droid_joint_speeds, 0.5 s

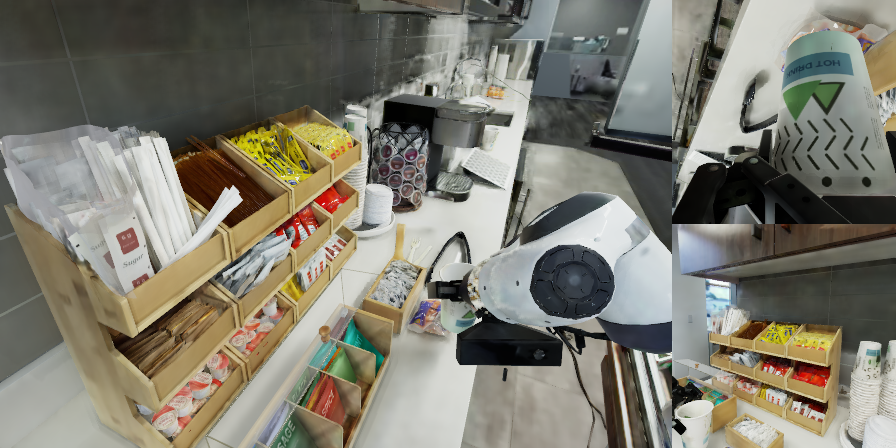R joints 125 27 -98 -156 -42 144 125, 411 25 143, 32 -68 -66, 89 45 -4, 81. Camera 362 608 571, 42 -77 -48, -87 -49 3

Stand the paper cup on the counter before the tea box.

[0.07, -0.01, 0.21, 0.12, 0.17, -0.18, 0.02, 0.08]
